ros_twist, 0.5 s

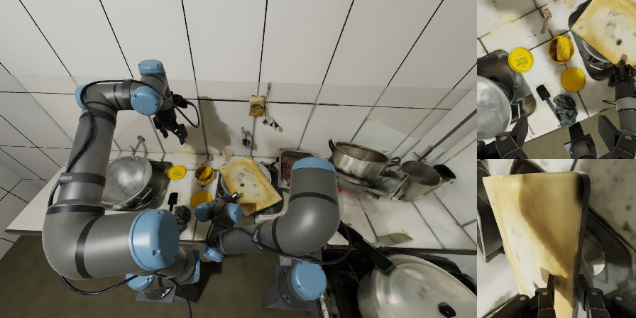R 396 -22 62, 60 -44 -67, -35 61 -71, 32. L 456 255 443, 1 0 -100, -40 -92 0, 88. Camera -121 -46 984, 67 2 -75, 4 -100 1

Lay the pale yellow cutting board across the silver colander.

right_twist: {linear: {x: 0.001, y: 0.001, z: 0.003}, angular: {x: -0.01, y: -0.01, z: 0.01}}
right_gripper: {position: 0.007}
left_twist: {linear: {x: 0.000, y: 0.000, z: 0.000}, angular: {x: 0.00, y: 0.00, z: 0.00}}
left_gripper: {position: 0.088}
